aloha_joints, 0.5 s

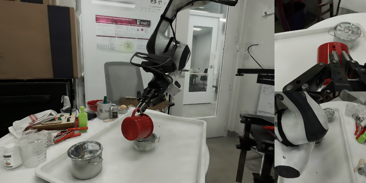R joints -13 38 -8 -117 74 113 27, 547 4 171, 21 83 -51, 97 -25 0, 11. Camera 350 485 331, 39 -90 -18, -92 -40 1
[-0.231, 0.668, -0.131, -2.051, 1.287, 1.975, 0.470, 0.13]

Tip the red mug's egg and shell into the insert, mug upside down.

[-0.411, 0.863, -0.110, -1.870, 1.285, 1.686, 0.393, 0.01]
